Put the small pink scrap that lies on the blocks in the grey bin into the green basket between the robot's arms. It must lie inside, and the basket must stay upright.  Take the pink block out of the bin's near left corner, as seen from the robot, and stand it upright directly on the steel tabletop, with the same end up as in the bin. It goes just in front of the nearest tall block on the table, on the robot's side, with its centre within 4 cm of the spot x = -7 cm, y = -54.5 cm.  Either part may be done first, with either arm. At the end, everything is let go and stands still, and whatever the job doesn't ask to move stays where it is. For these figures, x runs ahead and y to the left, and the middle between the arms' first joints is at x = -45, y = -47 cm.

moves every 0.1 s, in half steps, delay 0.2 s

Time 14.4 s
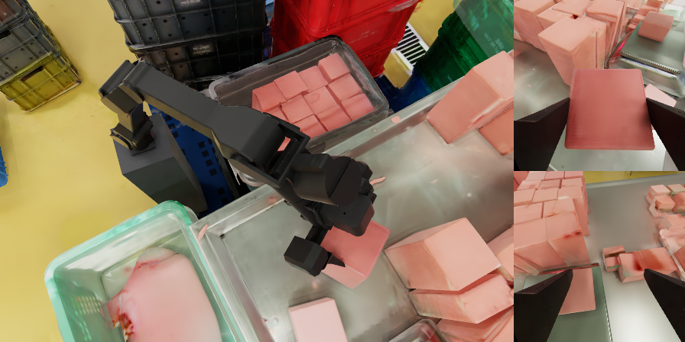C570 R588627172572564527534501406086 L541640271565564460448500415081

L525504485
L522506483
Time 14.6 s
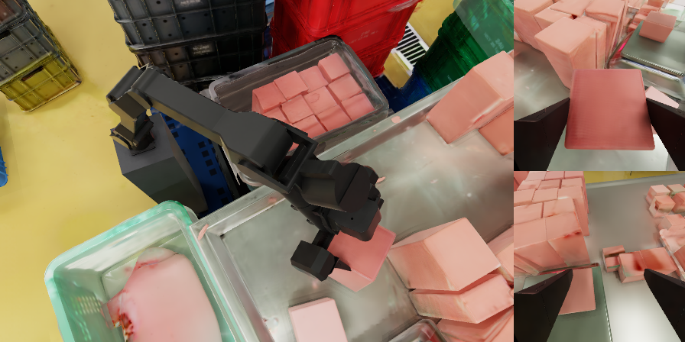C570 R588627172572564527534501406086 L543641270565565460448500415081

L516504489
L505514496
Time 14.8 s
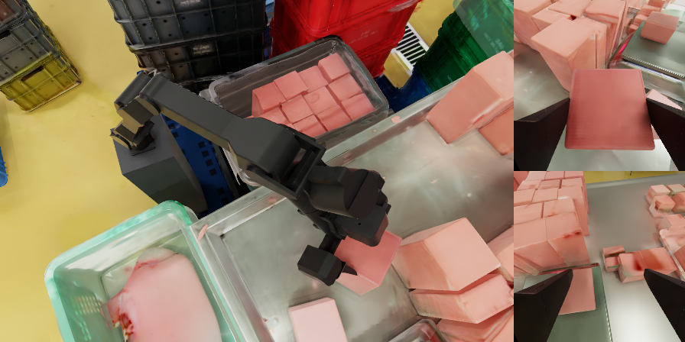C570 R588627172572564527534501406086 L546642268565565460448500415081

L499522498
L498522501
